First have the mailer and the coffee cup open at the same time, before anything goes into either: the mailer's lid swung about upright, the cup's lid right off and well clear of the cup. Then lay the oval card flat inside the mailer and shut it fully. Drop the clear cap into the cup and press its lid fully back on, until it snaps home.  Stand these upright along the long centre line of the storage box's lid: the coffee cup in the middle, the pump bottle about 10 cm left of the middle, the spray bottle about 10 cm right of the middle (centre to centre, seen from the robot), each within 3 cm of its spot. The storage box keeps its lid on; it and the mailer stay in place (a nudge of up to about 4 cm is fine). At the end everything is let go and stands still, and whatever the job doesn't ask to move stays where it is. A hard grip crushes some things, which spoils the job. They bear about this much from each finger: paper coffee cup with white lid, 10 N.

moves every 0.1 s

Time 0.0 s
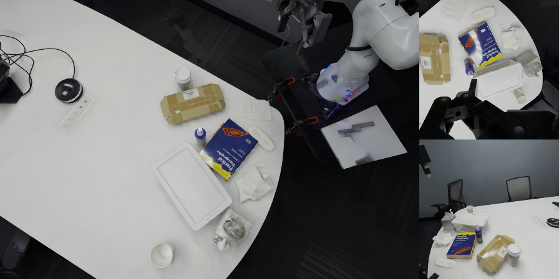C574 R551624346493596473537477410088e672572396

R492511506
R484522512
R482523512
R476529516501501501500
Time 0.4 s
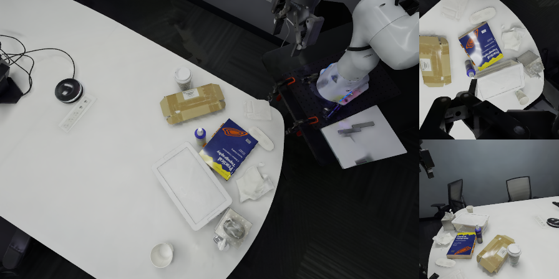C574 R549628348495596472536476410088e670571396

R472532519502502501500
R472532520503502501500
R471534523504504501500
R469535524505505500500
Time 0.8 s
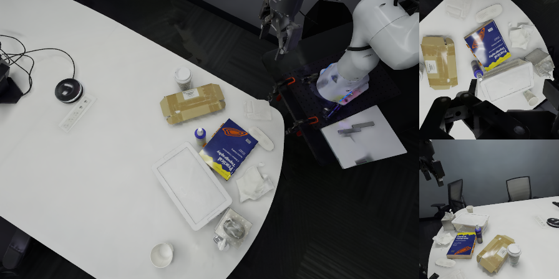C574 R542638353495596474532477408088e664569394

R468536525505506500500
R474528520504505500500
R474529520504504500500
R473530521504504501500
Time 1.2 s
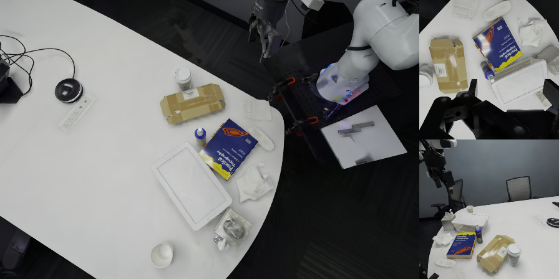C574 R536647357495597477526479406088e657566391

R470533524504504501500
R476527521504503501500
R475529522504503501500
R473530522504503501500
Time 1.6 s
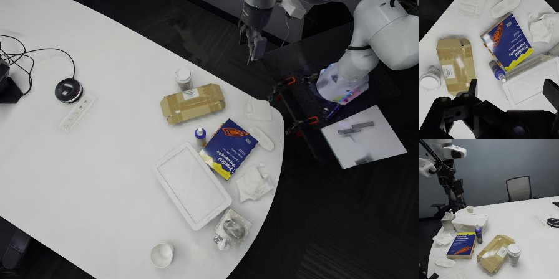C574 R529656362495598479521480404088e650564389

R470533524504503501500
R475526521504502501500
R473527521504502500500
R470528522503502500500
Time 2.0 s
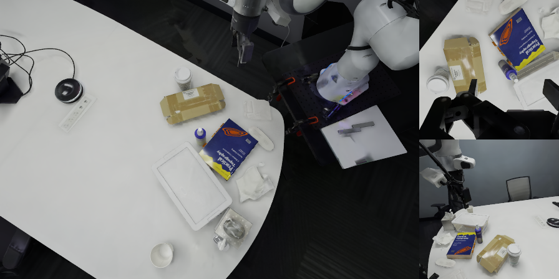C574 R524665367495598482517483403088e641562386

R466531524503503500500
R471525520503502501500
R470526519502503500500
R469528518502503500500
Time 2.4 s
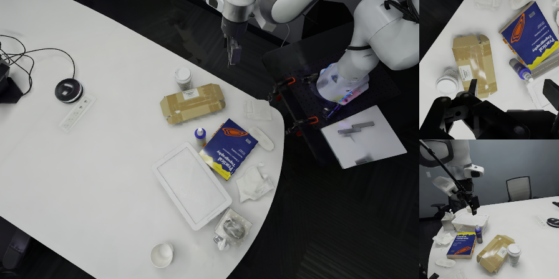C574 R518674372496599485513486402088e631562383

R466531520502504500500
R471525517
R470527518501502501500
R468528518501503501500
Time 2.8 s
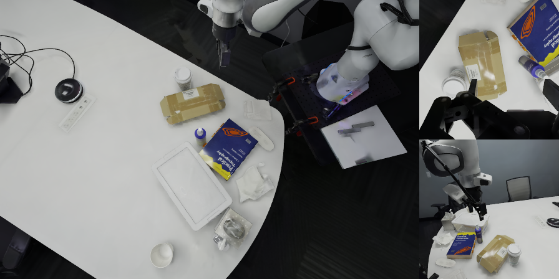C574 R511682377496599487508488401088e621563380

R465531521502503501500
R471525518502503500500
R469527518502503500500
R467529519502503500500
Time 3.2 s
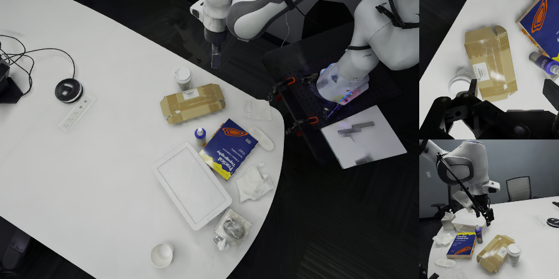C574 R505691381497599489504489401088e610566377

R464533521502503501500
R470526518
R469529519502502501500
R468530519502503501500
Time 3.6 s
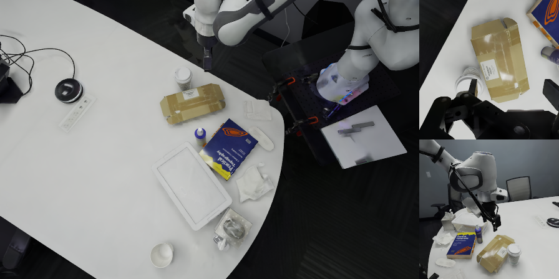C574 R499699386498600492500492400088e599571374

R465532521502504501500
R470526517
R469528517501503500500
R467530517502503500500
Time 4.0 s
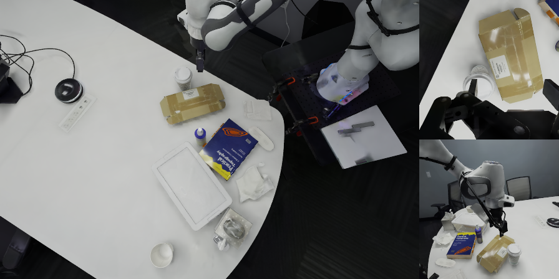C574 R493708392499600494495494400088e590577372

R464533518502504501500
R469528514501503501500
R469531514502505501500
R467532515502507500500
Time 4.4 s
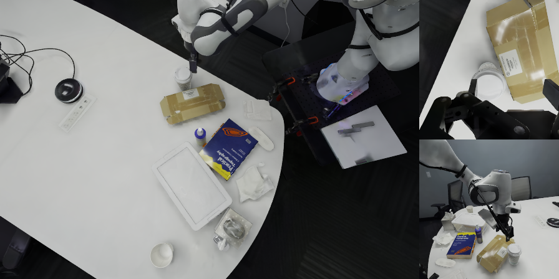C574 R487717396500600497492497400088e581584371

R465535516503509500500
R469529512502508500500
R470532512501506501500
R471533511500504501500
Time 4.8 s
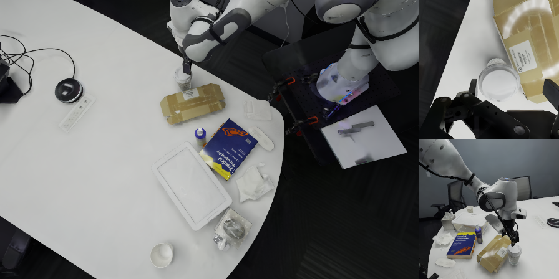C574 R481726401501600500486500401088e573593370

R471533511499503501500
R472531511499503502500
R476527508499503502500
R480523505499502502500
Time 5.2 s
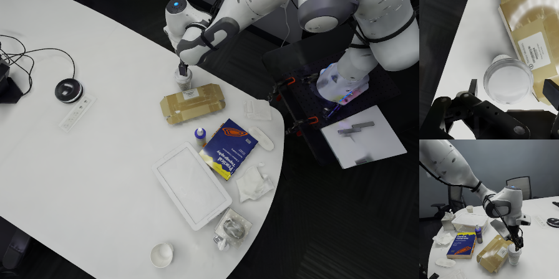C574 R476735404502600501484501401088e567601372

R482518503
R484514501499502502500
R485512501499502502500
R487510501499502503500
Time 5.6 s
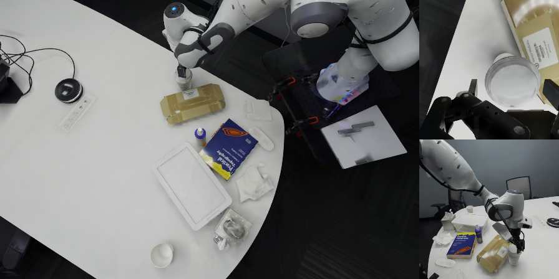C574 R475740405502600501485501401088e564605372

R488510501499503503500
R488510501499503502500
R488508500499503502500
R489506500498502502500
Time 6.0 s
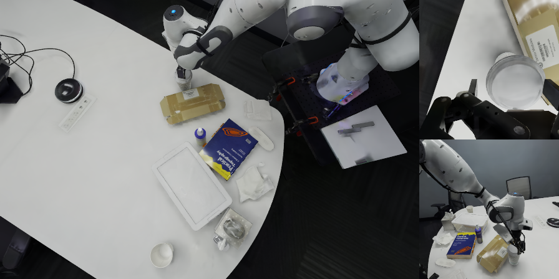C574 R474742406502600502484502401088e563608372

R490503499498502502500
R491501499498502502500
R492500499498502502500
R492499498498502502500
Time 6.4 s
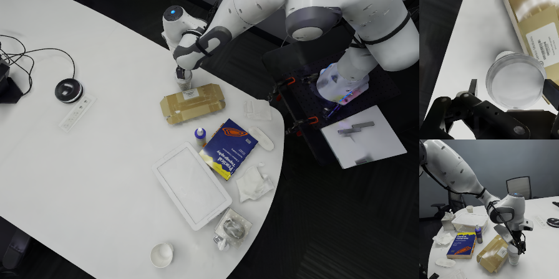C574 R473743406502600501483501401088e563609373

R494500499
R496500500
R498501500
hold
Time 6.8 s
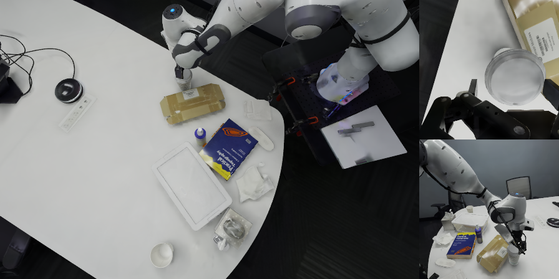C574 R472743406501600500482500402088e563609374

hold
hold
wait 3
R499499497
R498499494
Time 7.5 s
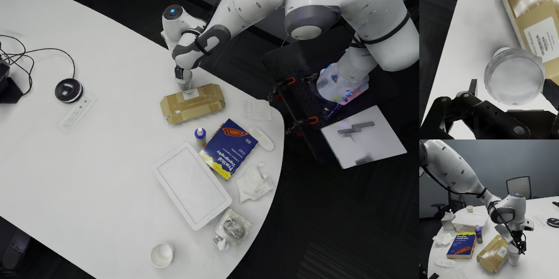C574 R471743405500600500482500402088e562609374

R498499492
R497499490
R499500493
R500500495
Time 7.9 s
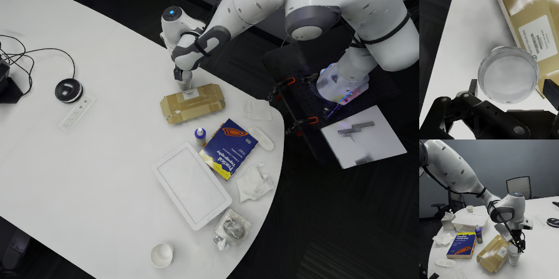C574 R470743403500600499482499402088e562609374

R500504498
R501507499
R500509499
R500510499
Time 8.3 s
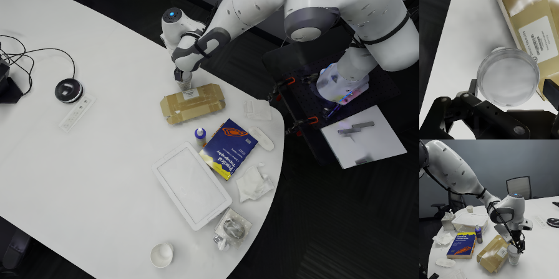C574 R471745403501600499482499402088e562610373

R499509499
R499507500
R499506500501500501493
R499506500501500501493
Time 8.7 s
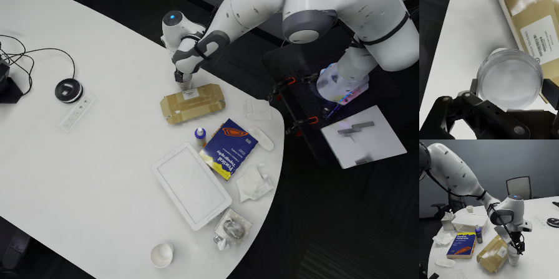C574 R470747403500600500482500402083e561612373

R499504499500500500495
R500502499
hold
hold
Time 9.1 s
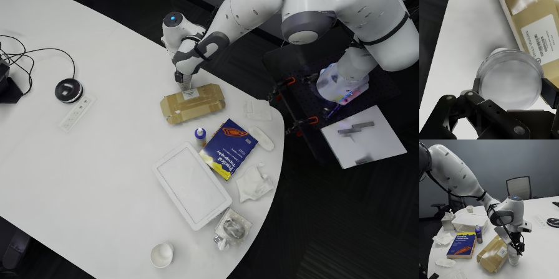C574 R470748403500600500482500402080e561612373

R500500499500500500489
R500500499500500500489
R501500499500500500493
R502501500500500499493
R502497500500500500493
R502494500
R500493505
R498492510
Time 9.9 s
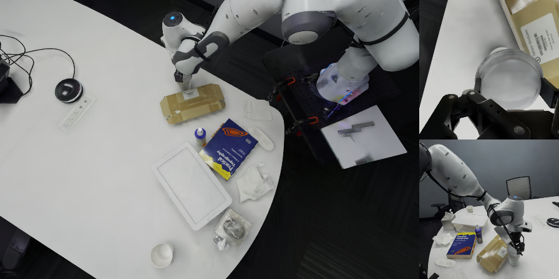C574 R470747403500600500482500402077e561612373

R497492514
R497493516
R498494516
R498496514
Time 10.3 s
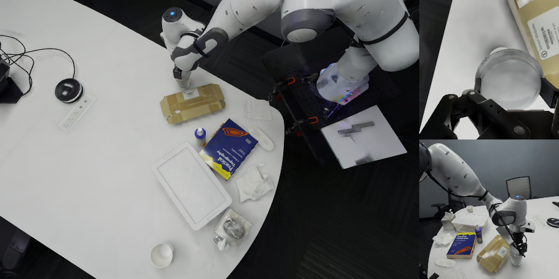C574 R469746407498600500480500402077e561612375

R499497510500498498490
R500499508500497498490
R500501507500497497490
R501503506500497497490
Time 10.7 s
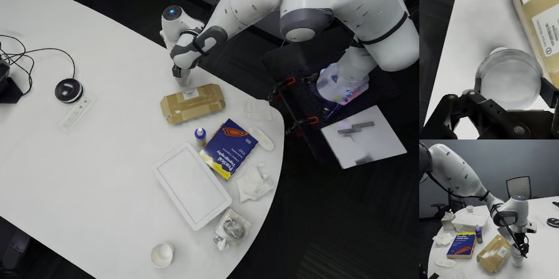C574 R468746408498600500479500402077e561613376

R501503506500497497490
R502502505500496498490
R502500504500496498490
R502499503500496498490
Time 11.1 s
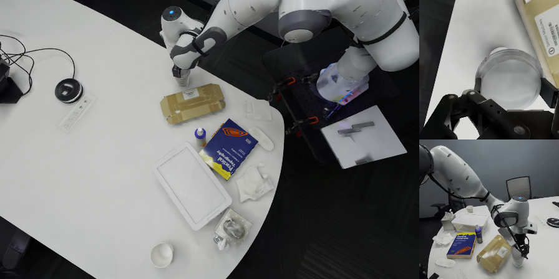C574 R468747409498600500479500402077e560614376

R502498503500496498490
R502498503500496498490
R503498503500497498490
R502498503
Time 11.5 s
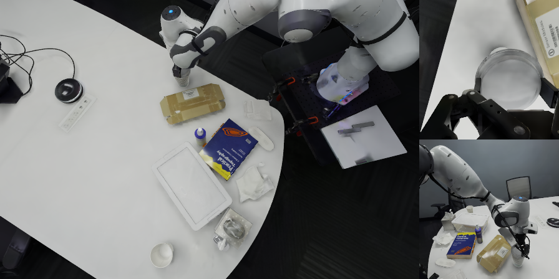C574 R468747409499600500482500402077e560614376

R502499503
R501499502
hold
hold
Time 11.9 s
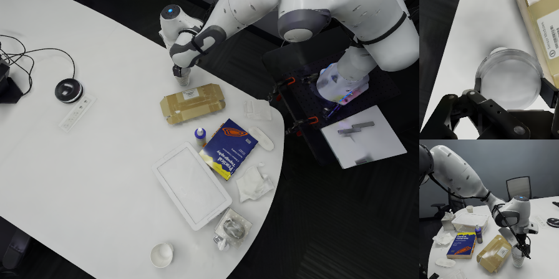C574 R468747410500600500483500402077e560614377

hold
hold
R501503500
R502506499
R503509499
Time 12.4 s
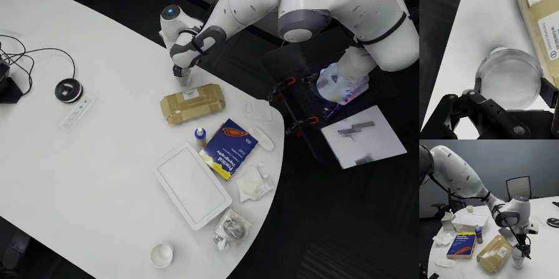C574 R468747410500600500483500401077e560615377

R503510499
R502508497498501501490
R502507494496501501490
R502507492494501501490
R501506490492501502490
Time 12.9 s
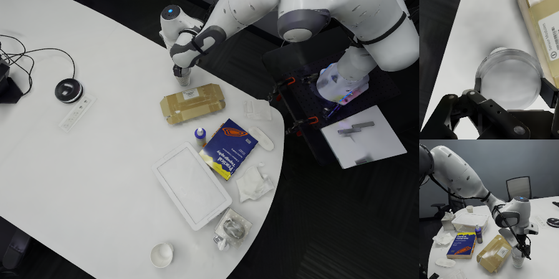C574 R468748410500600499483499402077e560615377

R501505488490501502490
R501504485489501502490
R501504481488501502490
R501503478488500502490
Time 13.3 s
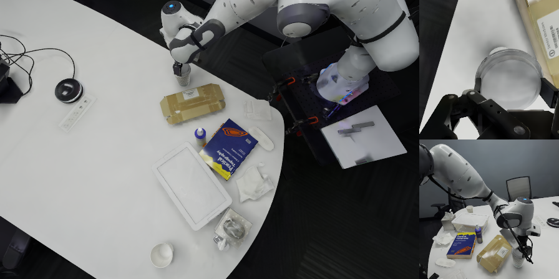C574 R468747410499600494483494402077e560614380

R501504478489500502490
R502504480491501502490
R503505482493501501490
R503506483494501501490
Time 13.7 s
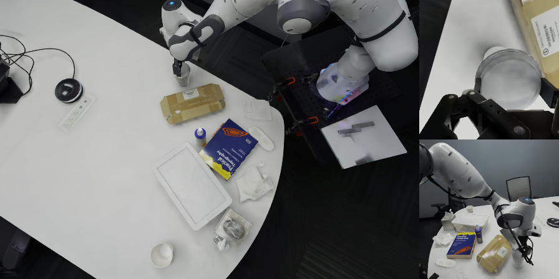C574 R468747409498600490483490402077e561614382

R503502487495501501490
R503498490495501501490
R503495493495501501490
R502491496495501501490
R502484497495501501490
R501478498495501501490
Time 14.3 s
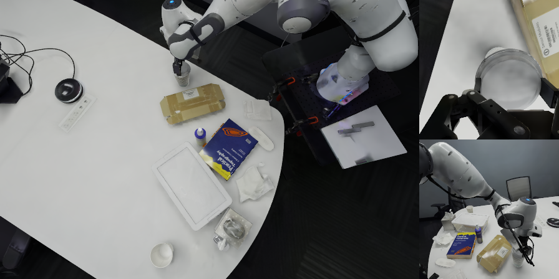C574 R468746410499599489483489402077e561614382

R502472489499501501490
R502469480503500500490
R505473475505500499490
R509479475506501498490
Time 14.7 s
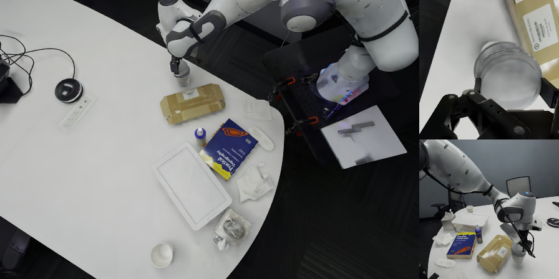C574 R466739407498600492485491402077e562610380

R512485479506503498490
R513489485505503499490
R512490489505503499490
R511490491504503500490
